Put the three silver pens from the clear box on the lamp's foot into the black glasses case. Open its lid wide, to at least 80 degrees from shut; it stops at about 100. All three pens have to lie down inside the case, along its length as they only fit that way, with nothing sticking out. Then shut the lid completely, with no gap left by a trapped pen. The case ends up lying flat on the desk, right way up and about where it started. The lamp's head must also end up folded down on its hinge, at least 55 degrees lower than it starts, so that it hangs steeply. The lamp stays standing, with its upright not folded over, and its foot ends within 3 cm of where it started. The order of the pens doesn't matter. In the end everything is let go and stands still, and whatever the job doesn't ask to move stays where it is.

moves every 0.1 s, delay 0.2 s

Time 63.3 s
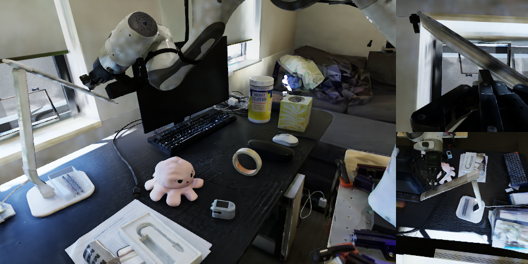C526 R406554449431554548444501417000e549486384

R497536501
R492538494
R488538489
R488531489
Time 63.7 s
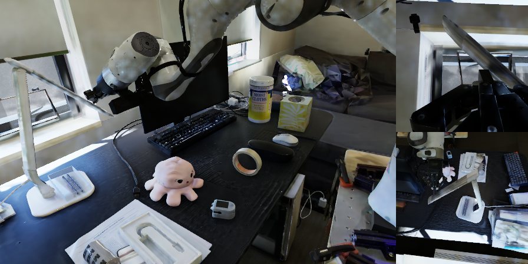C526 R406565449431554548444501417000e545493383

R484532483500498501500
R481532480500496501500
R484526484500496501500
R482526481499494501500
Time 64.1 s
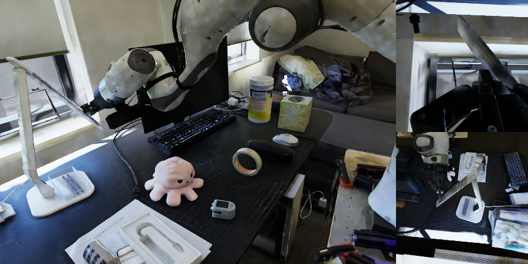C526 R402574443430554547445501417000e541500380

R480525478499492501500
R482520482499493501500
R480520479499492501500
R477519476500491501500
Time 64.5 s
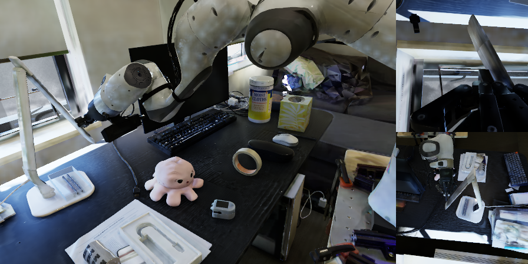C526 R397581435428555542450501413000e539507380

R476517475500490501500
R475516475499490501500
R487509493499493501500
R500503512499496501500
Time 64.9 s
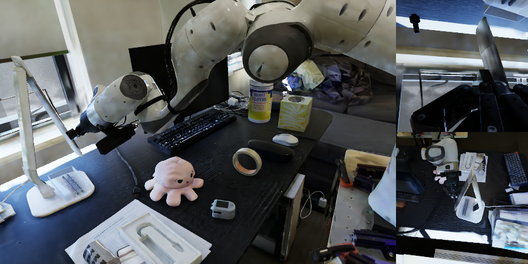C526 R391587425424555535459502409000e538513381

R517492515498498498540
R529482507497499495540
R538478498497500492540e512434493
R537479494497501491531
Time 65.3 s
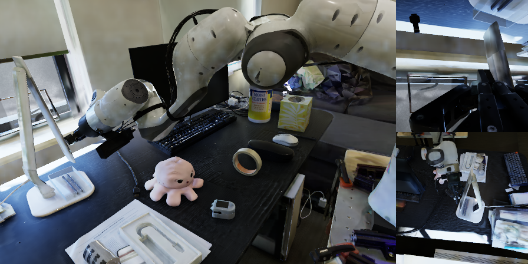C526 R391588426422555531463500407012e539515383

R539480489497501490540
R539484487497501490540
R539489486497501490540
R537491488498501490539
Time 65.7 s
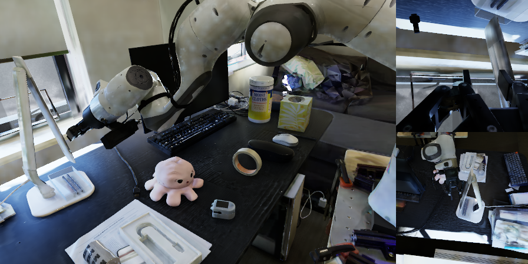C526 R397582424424558529463499407049e541504383

R534492490498502491530
R530493492499502492520
R528494494499501493511
R526494495499501493500
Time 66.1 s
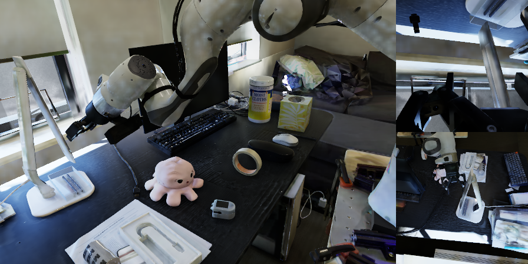C526 R402580420427562528463499407086e543495382

R525494496499501493500
R524494496499501493500
R522494497500501494500
R519495497500501495500
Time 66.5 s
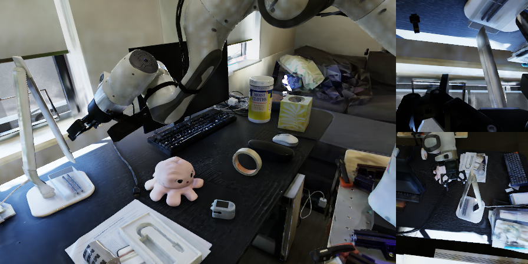C526 R405579419429565527463499407088e545491382

R517497498500502495500
R515498499500501495500
R514498499500501496500
R513498500500501496500e507486498
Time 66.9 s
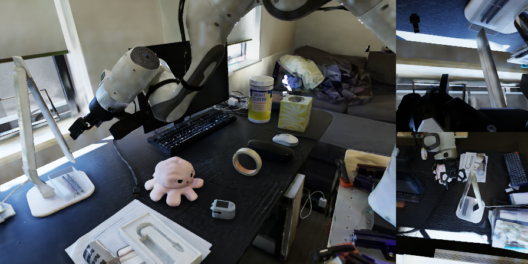C526 R407578418430566527463499407088e546489382

R513498500500501496500
R511502499500501497500
R509504498
R505505499
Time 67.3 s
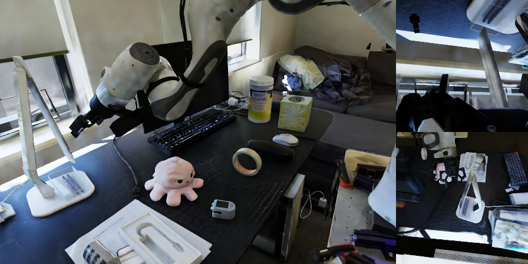C526 R409576418431567528462500407088e548486382

R501504500
R498502501
R497500501
R497499501
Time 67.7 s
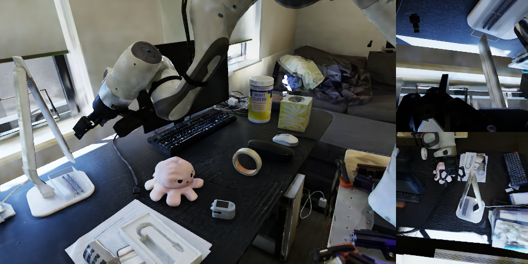C526 R411578418433568528462500408088e548485381

R497500501
R496499500
R496499500
R496499500
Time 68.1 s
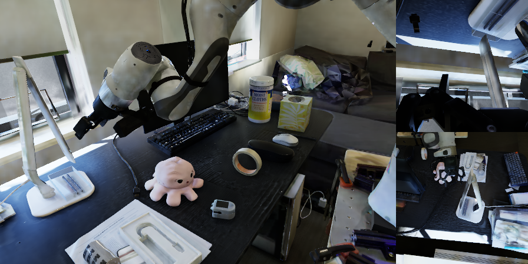C526 R411578418433568528462501408088e548485381

R497499501
R497500501
R497500501
R497501500
R497501499
R498502499
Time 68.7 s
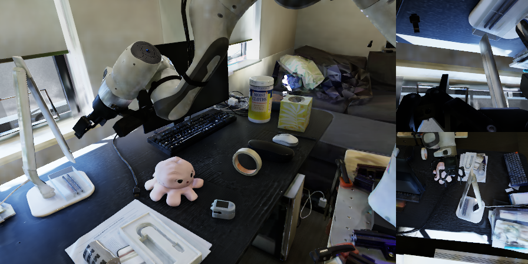C526 R410577418432568529462501408088e548485381

R498502499
R499502499
hold
hold
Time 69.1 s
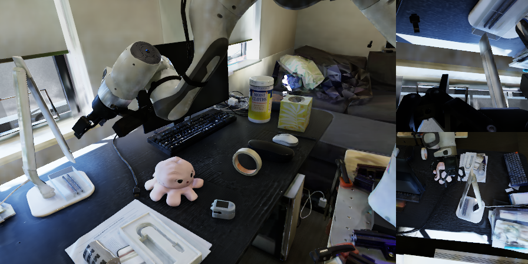C526 R410578418432568529462501408088e548485381

hold
hold
hold
hold
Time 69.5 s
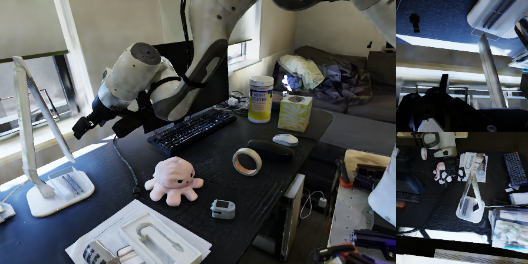C526 R410578418432568528462500408088e548486381

hold
hold
hold
hold
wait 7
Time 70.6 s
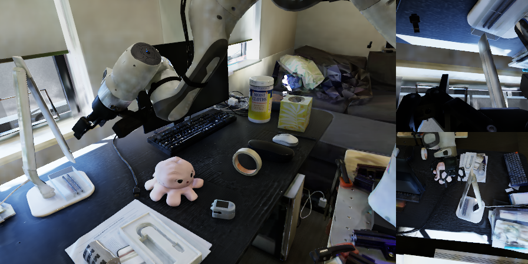C526 R410578418432568528462500408088e548486381

done
